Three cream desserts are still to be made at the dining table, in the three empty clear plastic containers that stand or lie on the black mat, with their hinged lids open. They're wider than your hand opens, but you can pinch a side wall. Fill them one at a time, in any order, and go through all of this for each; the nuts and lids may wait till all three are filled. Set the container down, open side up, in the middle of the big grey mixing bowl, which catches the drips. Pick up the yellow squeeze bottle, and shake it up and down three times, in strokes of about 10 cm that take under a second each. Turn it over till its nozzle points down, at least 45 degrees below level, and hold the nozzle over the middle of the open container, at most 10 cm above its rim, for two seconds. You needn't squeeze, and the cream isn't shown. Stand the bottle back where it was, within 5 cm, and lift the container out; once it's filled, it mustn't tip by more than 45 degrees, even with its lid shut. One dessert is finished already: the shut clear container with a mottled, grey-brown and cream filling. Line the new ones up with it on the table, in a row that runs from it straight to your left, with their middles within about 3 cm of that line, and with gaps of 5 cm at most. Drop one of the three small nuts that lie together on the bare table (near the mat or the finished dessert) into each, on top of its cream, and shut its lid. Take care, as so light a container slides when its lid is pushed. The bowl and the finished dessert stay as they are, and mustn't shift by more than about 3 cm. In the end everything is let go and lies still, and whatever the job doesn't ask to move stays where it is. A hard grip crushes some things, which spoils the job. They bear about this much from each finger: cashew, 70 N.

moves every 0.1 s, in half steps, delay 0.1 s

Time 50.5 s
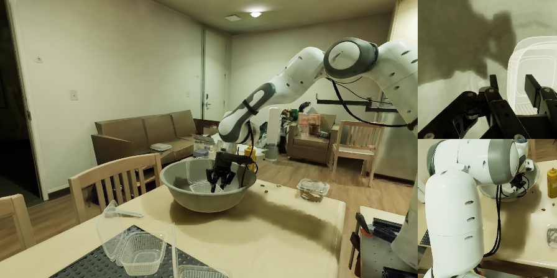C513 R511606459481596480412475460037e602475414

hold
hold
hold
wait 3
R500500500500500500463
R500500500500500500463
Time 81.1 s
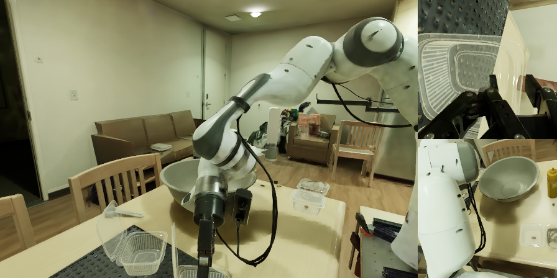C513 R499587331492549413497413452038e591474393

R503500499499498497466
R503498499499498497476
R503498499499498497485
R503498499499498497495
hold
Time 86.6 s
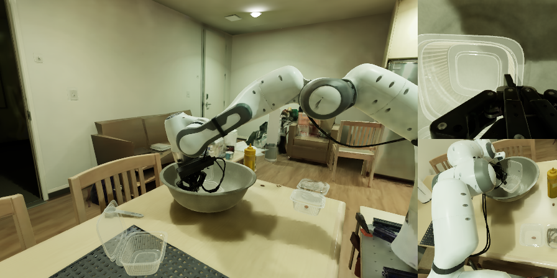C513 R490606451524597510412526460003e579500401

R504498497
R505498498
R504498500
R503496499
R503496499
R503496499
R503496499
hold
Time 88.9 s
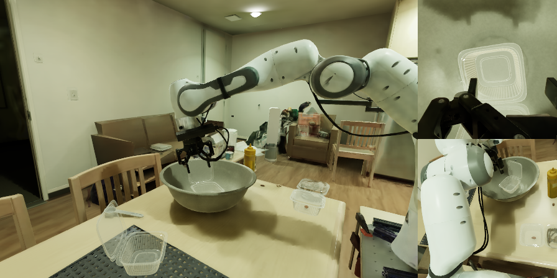C513 R495574447523597493404521481084e587485402

R671420483450600507500
R676430481452600512500
R675438483456602517500
R675452496462602524500
R675464505466602528500
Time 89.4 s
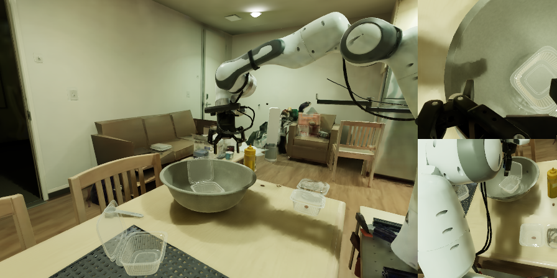C513 R522560450497589455408515535088e610463405

R670480525471602533500
R661490540474602536500
R643502563480600541500
R630512581487598545500
R615526598495598547500
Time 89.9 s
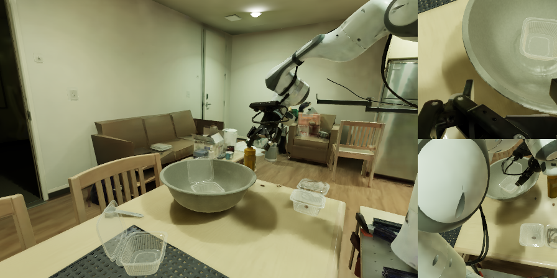C513 R552557460446573457446510584088e635449397

R602534610500596547500
R590548621505592545500
R580556632509588540500
R554572631512568530500
R531588628512552521500
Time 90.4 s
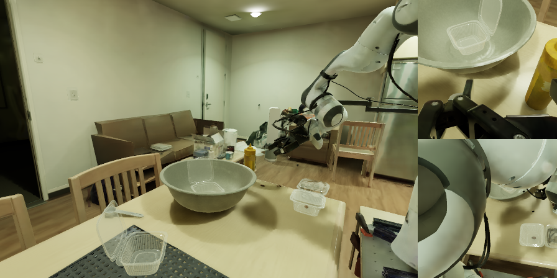C513 R571566480413550503505503600088e642448397

R491596607509530513500
R459596589507516508500
R452566566506504505500
R458536551505498504500
R469510541505496504500
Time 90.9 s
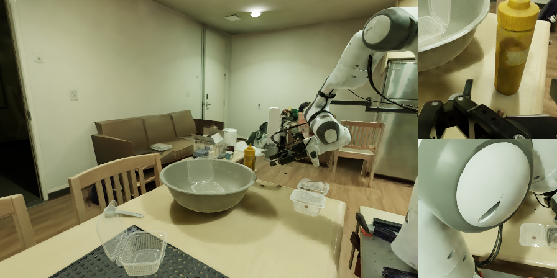C513 R573582492413545522526502597088e634454410

R476494535506496505500
R478488532506496505500
R480490528506496505500
R484494523505496504500
R489502514
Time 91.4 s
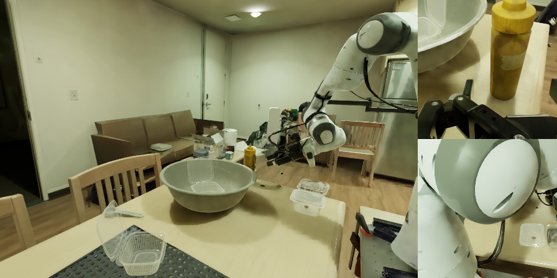C513 R570582495413543522525501597088e632456412

R495504506
R499504502
hold
R503498499
R503496499
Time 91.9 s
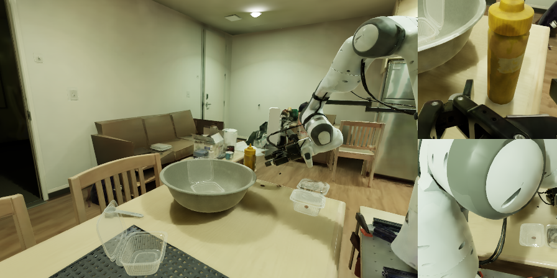C513 R569583497412542521524500597088e631457414

R503496499
R501496498
R501496498
R499496497
R499496497
R501496498
R501496498
R479506503
R455518509
R429532519
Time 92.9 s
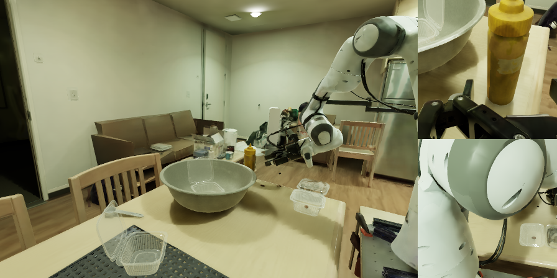C513 R568582497412542521524500597088e631458415

R412550526
R415560528
R423566527499502493500
R441558525500502491500
R458550522500502491500
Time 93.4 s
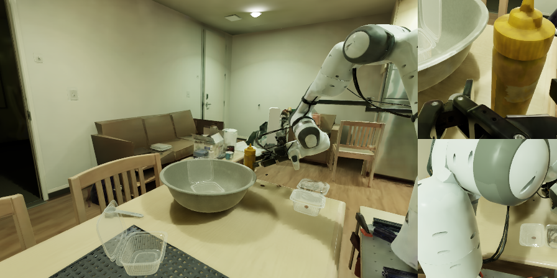C513 R555585499410539521523501597088e626462418

R476538517500502491500
R489530514499502493500
R495524511499502493500
R497522507499504493500
R497522505499504493500
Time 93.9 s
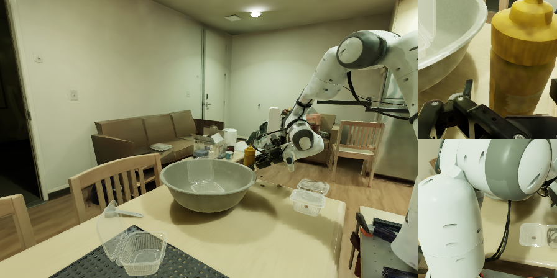C513 R550588501410539521523500597088e623465421

R497522505499502493500
R496520503499502493500
R496514503
R497508501
hold
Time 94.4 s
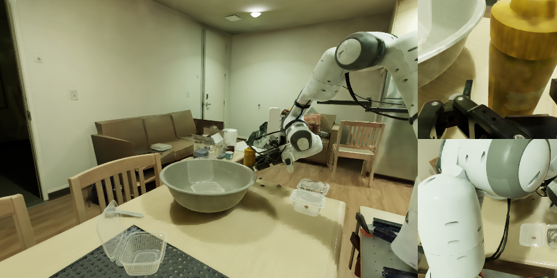C513 R550591501412542522524500597088e622466421

R504500502
R505498503
R504498502
hold
hold
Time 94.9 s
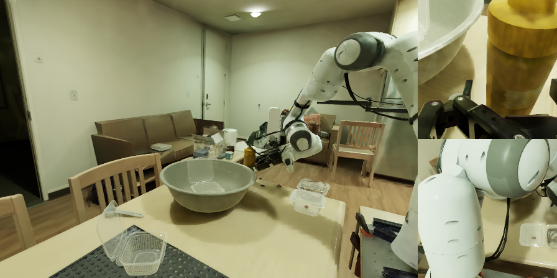C513 R550591502412543522524500597088e621466421

R497498496
R499498497
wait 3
R501498498499500502460
R501498498499500502460
R499498497499500502460
R499498497499500502460
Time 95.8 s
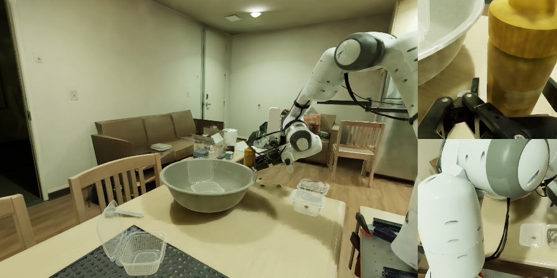C513 R550591502412543522524500597070e621466421

R501498498499500502460
R501498498499498502460
R499498497500498500460
R499498497500498500460
R499498497500498500460
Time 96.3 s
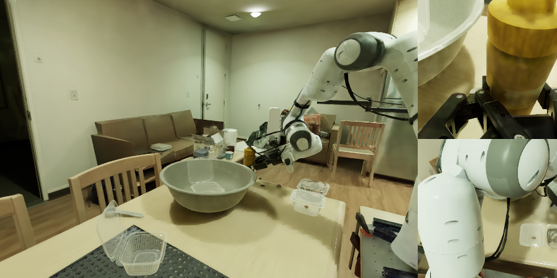C513 R550591502412543522525500597054e621466421

hold
hold
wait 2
R501476498
R500454500
R502410501
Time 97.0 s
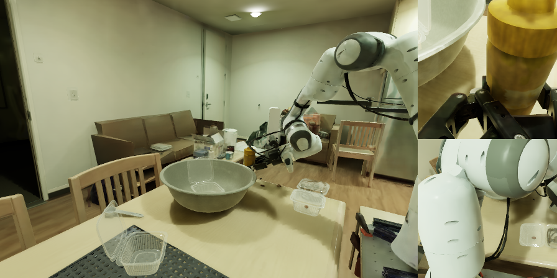C513 R550591501412543521524500597054e621466421

R504372502
R506338501
R511318496
R512304490502506496490
R513300486502506496490
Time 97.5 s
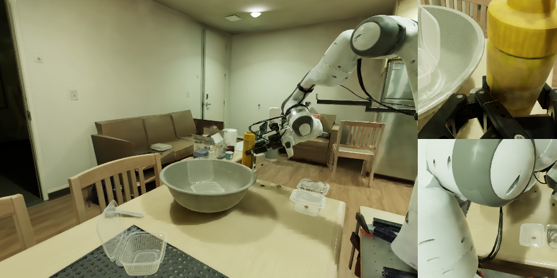C513 R548568503411541519522501598054e628457411

R512300484502506496490
R514302485
R513424486
R513544491
R512654493500504496490
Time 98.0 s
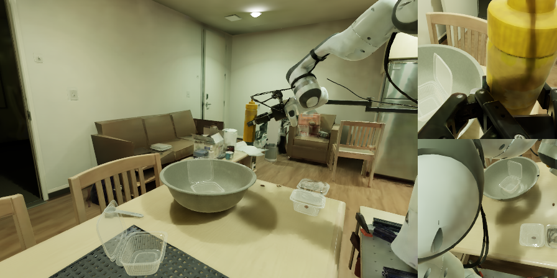C513 R548536502411541520522501597054e638448396

R508710502
R502600510
R498472519
R494348526510502503490
R494278522509504504490
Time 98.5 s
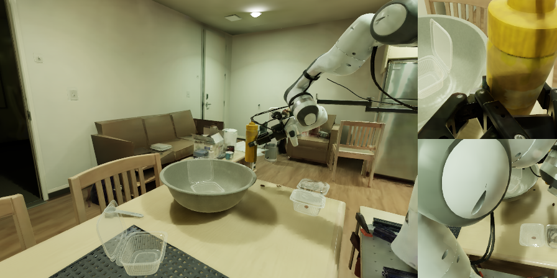C513 R550558499412544519522503597054e633451403

R503380512505506503490
R507508503504506500490
R507634499502504496490
R505706503502504496490
R499602511
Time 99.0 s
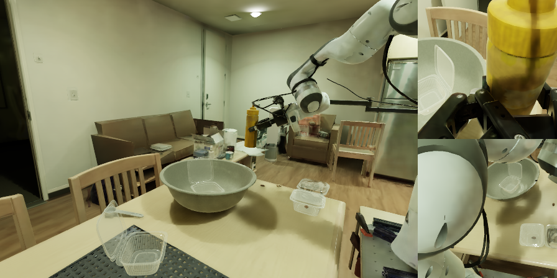C513 R550542500411542520523502597054e638448396

R496476518507502499490
R495350524508502502490
R496278522510504503490
R502378514508506502490
R506506505506506501490
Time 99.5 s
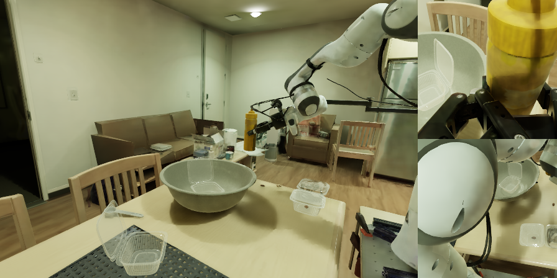C513 R549543501411542519522502598054e636449399

R507634499
R505708503500504496490
R500604509
R498474517
R494350526510502503490
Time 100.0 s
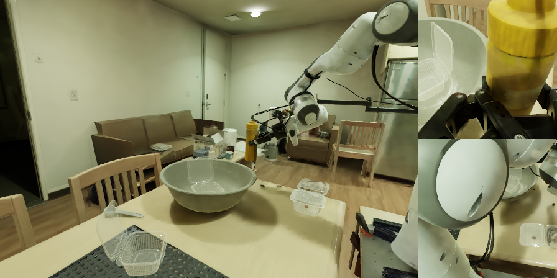C513 R550560498412544519523504597054e634451402

R495276524510502503490
R464318491520502501490
R432384462530500497490
R408456442557490492490
R421502448556490489490
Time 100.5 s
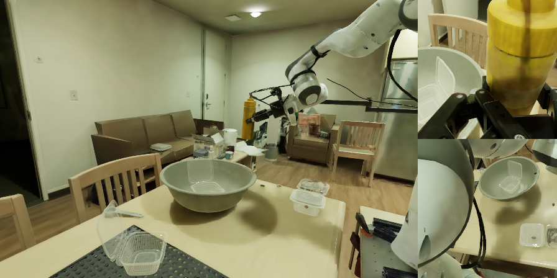C513 R544531499411540521520494598054e640446392

R430516457573486487490
R455512478565490489490
R455504483577486488490
R465502490568488488490
R454504484578486487490
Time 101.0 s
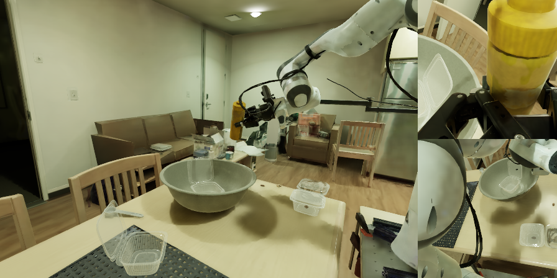C513 R530532490410534526509456589054e637446390

R462504486566490488490
R451506481579486485490
R460506485567488486490
R448506479580484486490
R458504486567488490490
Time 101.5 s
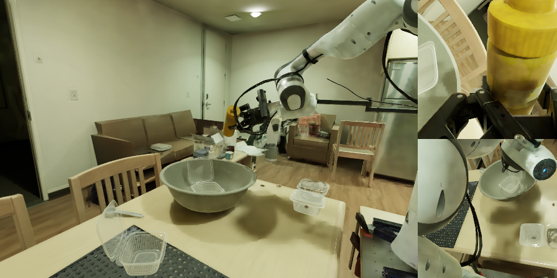C513 R522532485408528529497422563054e635447390

R443504481581482488490
R452504488566486492490
R438504481586482488490
R424506474604476486490
R408508464623472484490
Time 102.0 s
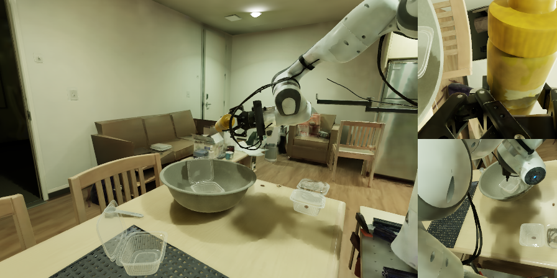C513 R514533479406520528486403521054e631448392

R399516460632468484490
R397522461637468484490
R399530466639468483490
R399536469639470483490
R399562469634470485490
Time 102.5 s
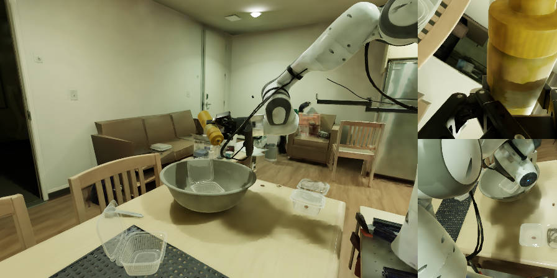C513 R498536469402509517483421442054e622452396

R399586466630470485490
R421602479595478488490
R443608494563486493490
R465576508538494496490
R480542515523498498490
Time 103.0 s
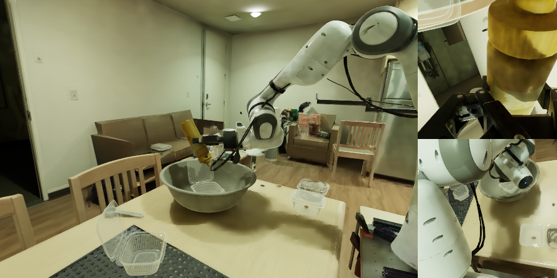C513 R485549461401509507491466406054e611460401

R485512517516502499490
R487496514513502500490
R488494510513502502490
R492498507511502501490
R493502505509502500490
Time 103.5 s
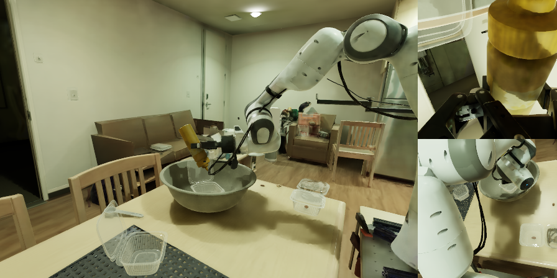C513 R483554462401509506492473404054e607463403

R495504506
R496504505
R498504504
R499504502
R501502503
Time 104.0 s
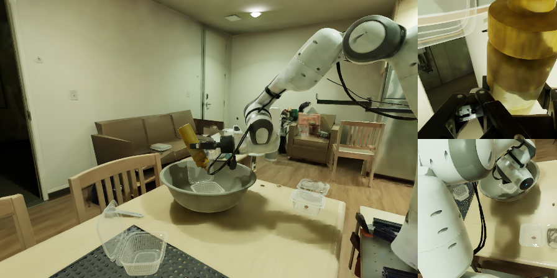C513 R482554463401509506492476403054e607464403

hold
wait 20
R505474503496500500490
R513448506
R547420523471508504490
R581400539450512507490
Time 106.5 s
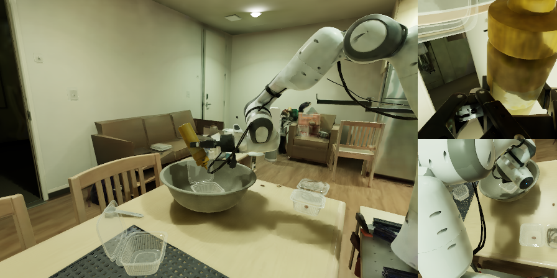C513 R483552464401509508490474404054e608462402

R615412551421520511490
R637432557401524512490
R644460552388528515490
R640480546381528516490
R635496543380530518490
